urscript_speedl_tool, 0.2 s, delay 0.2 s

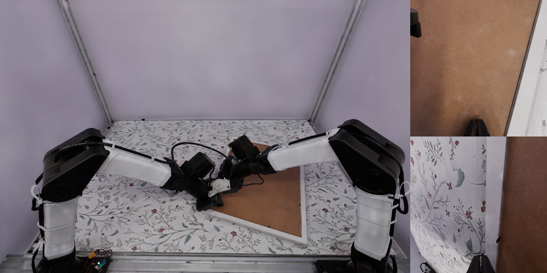R 36 608 471, -64 74 21, 70 67 -24, 0. L 41 623 383, 62 78 2, 0 2 -100, 0. Camera 650, -1 63 77, 100 2 0

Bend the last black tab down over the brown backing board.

speedl(in_tool([0.001, -0.005, -0.004, 0.00, 0.00, 0.00]), a=5) # right
rq_move(255) # right
speedl(in_tool([0.000, 0.003, 0.000, -0.01, 0.00, -0.01]), a=5) # left
rq_move(255) # left
